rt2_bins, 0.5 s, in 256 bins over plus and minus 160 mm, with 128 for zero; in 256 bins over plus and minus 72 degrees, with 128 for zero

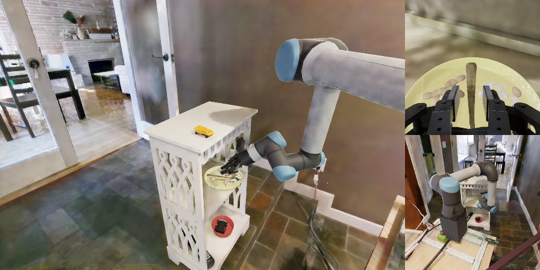R 694 15 -272, 63 46 -63, 59 -81 0, 26. Camera 148 585 278, 70 -57 -42, -64 -76 -4

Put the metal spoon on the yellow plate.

0 92 119 127 127 130 111 176
